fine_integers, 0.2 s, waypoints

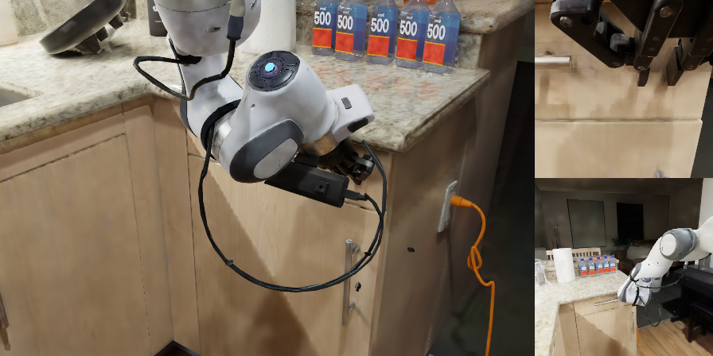R 807 -20 -98, 71 -7 -71, -9 -100 0, 25. Camera -39 -345 328, 78 46 -43, 51 -86 0
80749,-1972,-9838,28645,-1241,11899,2461

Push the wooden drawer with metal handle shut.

78341,-1834,-8100,28664,-1222,11882,2372
